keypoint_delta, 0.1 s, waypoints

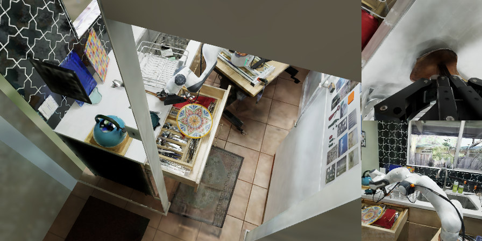R -143 1429 1052, -38 87 30, -90 -27 -34, 0. Camera 1693, -1 86 51, 100 1 0

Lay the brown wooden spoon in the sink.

R514507473488501482496502486
